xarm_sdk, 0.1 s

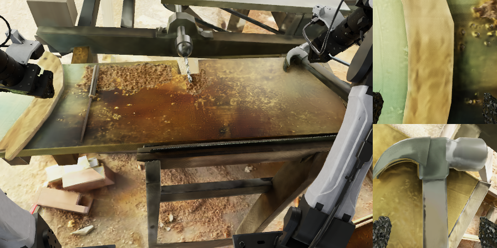R 496 -450 81, 38 4 -92, 46 -87 15, 79. L 398 328 75, 34 -3 -94, -21 -98 -5, 90. Camera -68 3 569, 57 -7 -82, -8 -100 3
right.set_servo_cartesian([495.8, -450.1, 80.7, 170.5, -20.8, 31.4])
right.set_gripper_position(710)
left.set_servo_cartesian([398.0, 328.2, 75.4, -177.0, -19.7, -13.3])
left.set_gripper_position(812)

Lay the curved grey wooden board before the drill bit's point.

right.set_servo_cartesian([506.4, -449.1, 59.3, 171.1, -20.0, 32.7])
right.set_gripper_position(709)
left.set_servo_cartesian([410.6, 331.3, 44.2, -178.7, -16.6, -13.3])
left.set_gripper_position(775)
